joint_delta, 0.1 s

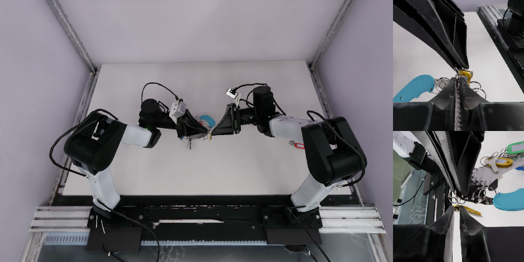R joints 17 99 48 23 -75 18, 277 -49 163, -8 99 -12, 71 -3 -70, 2. L joints -26 109 44 70 73 -7, 279 -4 166, -15 -99 4, -99 15 4, 2. Camera -115 -1 853, 49 3 -87, 0 -100 -3

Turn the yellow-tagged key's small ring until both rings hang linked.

R501480521430527485498 L495496497502494501498
